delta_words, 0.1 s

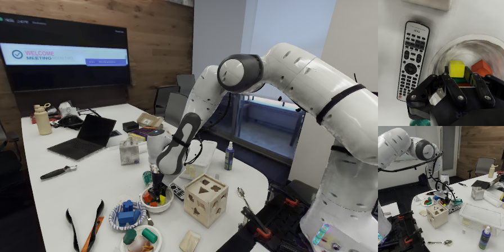R -116 634 710, 3 100 4, -52 5 -86, 38. Camera 669, 1 35 94, 100 -3 0

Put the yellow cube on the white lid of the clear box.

R down 4 away 1 tipaway 0 close 38
